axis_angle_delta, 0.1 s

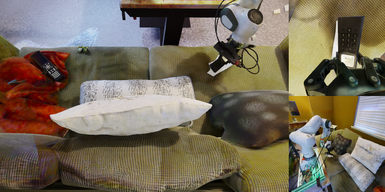R 288 270 66, -10 -1 -99, -76 -64 8, 50. Camera 982 -187 982, -45 0 -89, 0 100 0

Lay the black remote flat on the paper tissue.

position: -0.2 -0.2 -0.1; rotation: 0.98 -0.13 -0.12 0.4; gripper: 1.1
